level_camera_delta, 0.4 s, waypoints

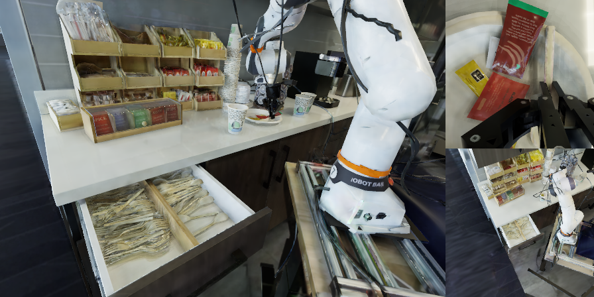R 284 331 1053, 17 99 0, 52 -9 -85, 8. Camera 361, 4 46 89, 100 -9 0

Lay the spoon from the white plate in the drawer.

R497408484500500500492
